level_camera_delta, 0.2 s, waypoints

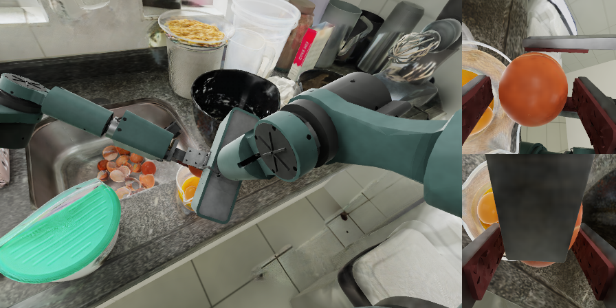R 21 355 243, -14 86 49, 24 -45 86, 42. L -7 351 249, 91 40 -9, 30 -79 -53, 52. Base. Head -26 54. Camera 493, 14 77 62, 98 -18 0

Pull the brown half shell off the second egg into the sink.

R501499502500500500499 L499499499500500500490 B500500500 E500500
